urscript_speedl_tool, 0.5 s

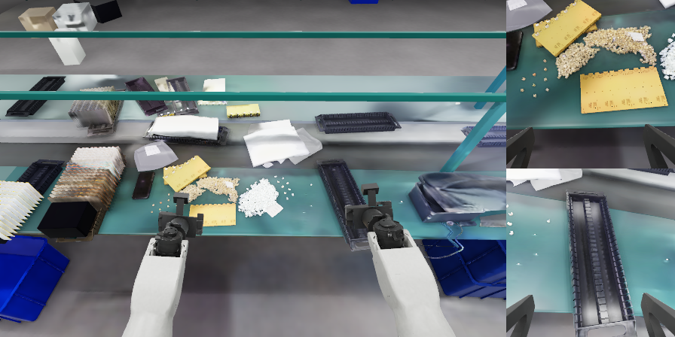R 360 714 448, 10 59 80, 98 -17 0, 89. L -233 741 431, -8 63 77, 99 14 -1, 89. Base. Camera 965, 0 76 66, 100 0 0

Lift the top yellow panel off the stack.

speedl(in_tool([0.000, 0.000, 0.000, 0.00, 0.00, 0.00]), a=5) # right
rq_move(2) # right
speedl(in_tool([0.000, 0.000, 0.000, 0.00, 0.00, 0.00]), a=5) # left
rq_move(2) # left
set_base([0.050, -0.006, 0.018])
